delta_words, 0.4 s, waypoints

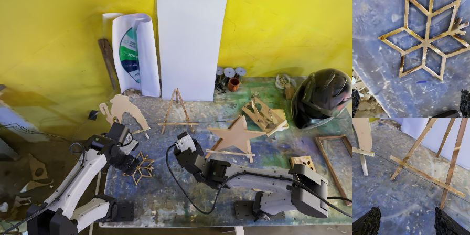R 13 787 342, -36 45 82, 87 -16 47, 53. L -225 841 274, 5 99 9, 88 0 -47, 94. Camera 955, -1 86 51, 100 1 0

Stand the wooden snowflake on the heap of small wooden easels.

R right 61 down 30 near 42 tipnear 4 ccw 2 tipright 5 open 1 L right 9 down 27 near 14 tipnear 4 cw 2 tipleft 2
